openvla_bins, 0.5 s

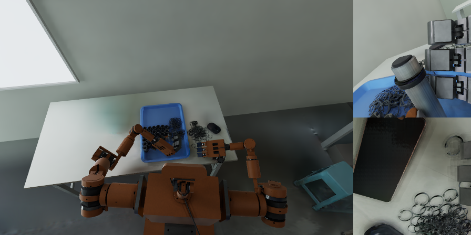R 283 290 1440, 42 29 86, 59 63 -50, 86, tips -130 -42 140, -189 -137 123, -167 -169 125, -141 -194 112. L -48 162 1503, 23 -74 63, 96 6 -28, 26, tips -135 63 125, -126 99 122, -98 121 122, -74 144 110. Camera 1399, 0 -56 -83

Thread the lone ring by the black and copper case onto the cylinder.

123 144 118 128 154 166 191 128 128 128 128 128 128 128 128 128 128 128 128 128 128 128 128 128 128 54 128 128 128 128 128 128 128 128 128 128 128 128
